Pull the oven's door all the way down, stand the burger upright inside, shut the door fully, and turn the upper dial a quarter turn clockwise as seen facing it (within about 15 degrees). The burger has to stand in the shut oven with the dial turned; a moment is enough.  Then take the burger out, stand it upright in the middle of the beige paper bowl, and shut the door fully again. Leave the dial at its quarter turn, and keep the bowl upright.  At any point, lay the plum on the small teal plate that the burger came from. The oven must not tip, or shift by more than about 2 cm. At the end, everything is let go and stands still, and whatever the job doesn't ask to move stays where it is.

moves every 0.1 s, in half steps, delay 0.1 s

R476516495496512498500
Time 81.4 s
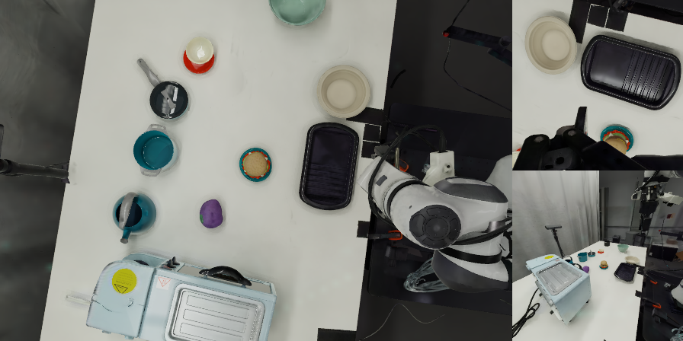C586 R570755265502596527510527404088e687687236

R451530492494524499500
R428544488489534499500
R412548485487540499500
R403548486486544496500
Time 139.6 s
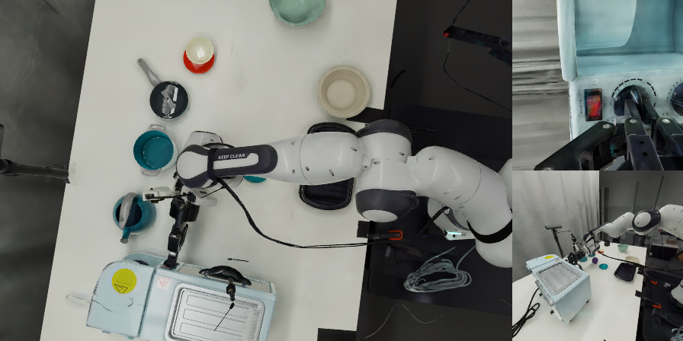C586 R448808209474515405506599514009e571741266

R489508499505504494492
R489508499507504494492
R489508499507504494520
R489508499507504494520
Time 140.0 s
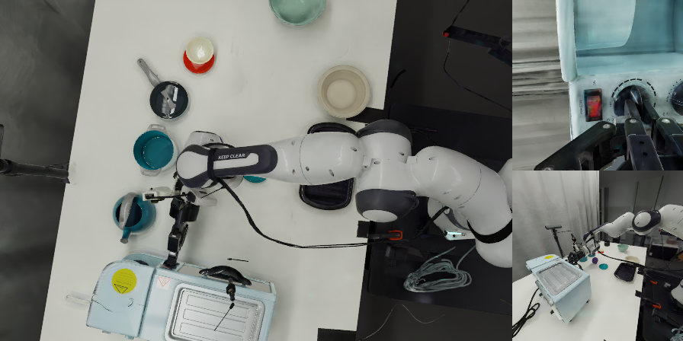C586 R448808209474515405506599514009e571741266

R498502528507504494521
R513492552505500494512
R539476562510498493506
R563462565517496492500
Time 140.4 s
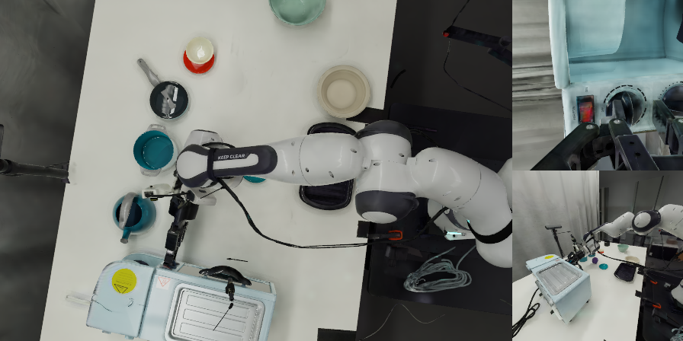C586 R447810213471519406507598517030e571739266

R592450545524492491507
R617444524532490488500
R630446510538488489500
R639452505543490489500
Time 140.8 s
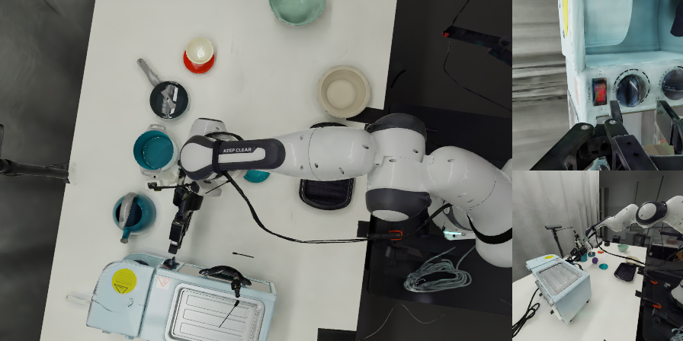C586 R453802218472528408509596527037e576726266

R642458507545492488500
R644464508544492487500
R644466508544492487507
R643466510544492485507
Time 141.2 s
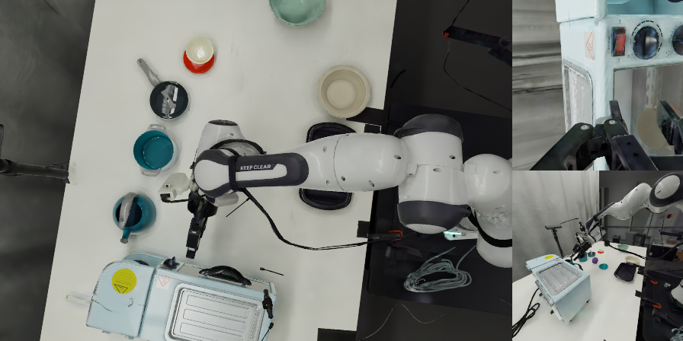C586 R467795217476545414509589544039e586708261

R637476500544494487508
R629486488544494487500
R599514467532496488500
R571540452522496490500
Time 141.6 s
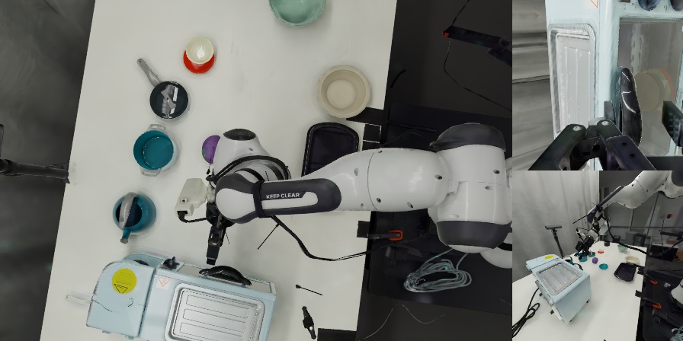C586 R478791214479559422511581558047e595697255

R548560450512498493500
R532562460508498493500
R521554470505498494500
R514534484
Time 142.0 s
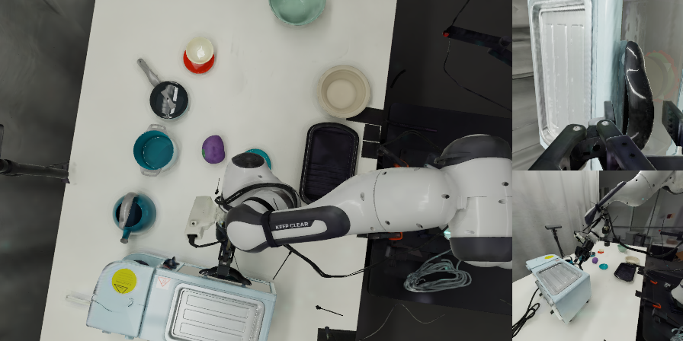C586 R483797205481564426512576563047e597694251

R511520494e497502492
R510508502499500497460e501498494
R510504502499500497460
R512502503498498499460
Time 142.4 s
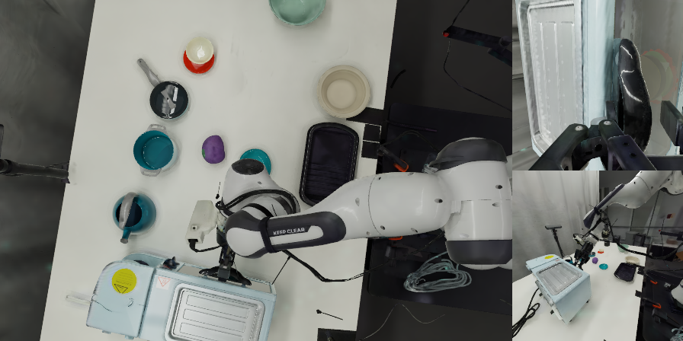C586 R483801203482565427513576564035e596695249

R512500503498498499466
R514506509501498498475
R514506509501498498475
R514506509501498498475
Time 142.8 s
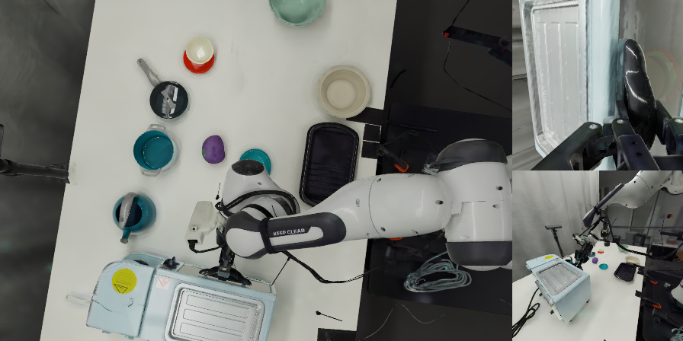C586 R483800203481565426513576563026e596695250

R514506509
R514506509
R514506509
R514506509
R514506509
R514506509
R514506509
R514506509
R518508528498498499490
R521512545493498501490
R525518565490498502490
R529526580488498501490
R531534590488498501514
R532542597490498502500
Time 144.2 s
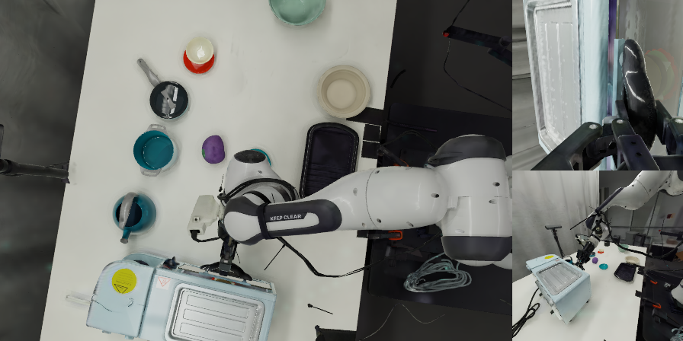C586 R484801206481559422513581558027e595696252

R534556602489498504500
R533562595487498505496
R523548559485496504490
R514550542482496505492
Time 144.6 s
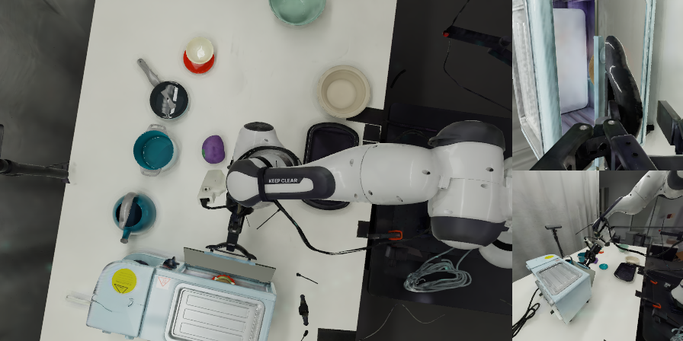C586 R489810224480554418512584553030e593699259

R510552531481496507500
R502560529484498506500
R498568532489498506500
R493548519491498505500
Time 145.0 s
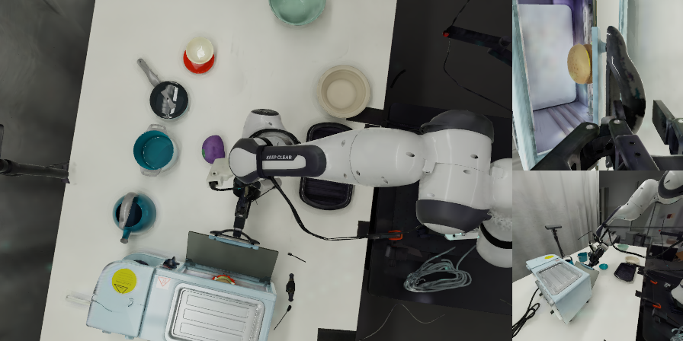C586 R492819230480550416512587548031e590704264

R489524506493496506500
R490484511494494508500
R493452523497492512500
R490424511503488521500
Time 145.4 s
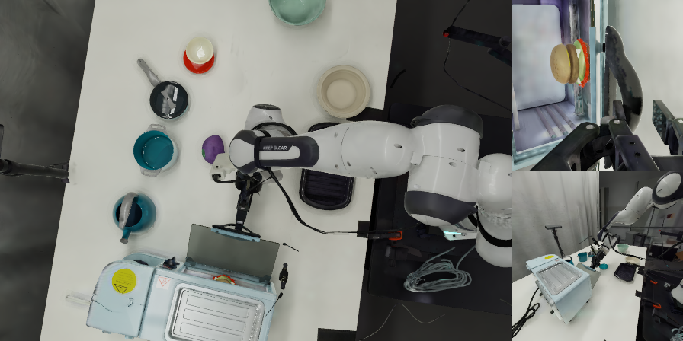C586 R492822233479548415510588547030e588706266

R494406495509482528500
R497396474513478533505
R502392459515476534505
R507410448519472535505
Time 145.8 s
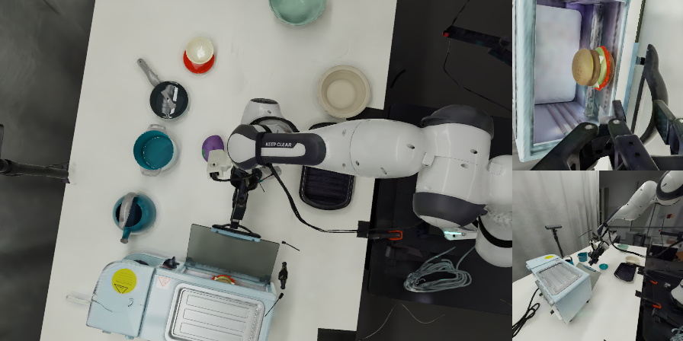C586 R488810233478548415493586550035e592702264

R511428443522470539500
R511460443523470540500
R510486445524470542500
R509510451524468542505
